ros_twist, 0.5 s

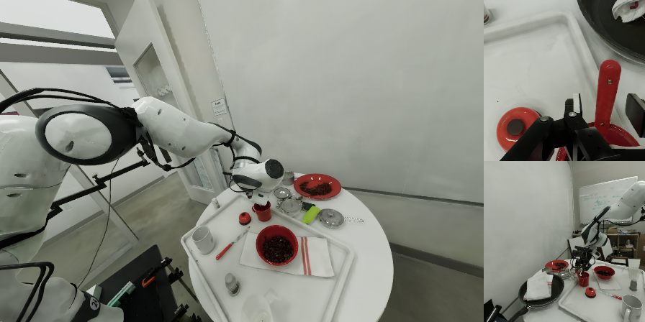R 686 4 124, 21 65 -73, 95 -32 -2, 42. Camera 304 -470 592, 55 74 -38, 71 -66 -25

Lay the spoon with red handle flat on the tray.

twist: {linear: {x: 0.000, y: 0.000, z: 0.000}, angular: {x: 0.00, y: 0.00, z: 0.00}}
gripper: {position: 0.000}
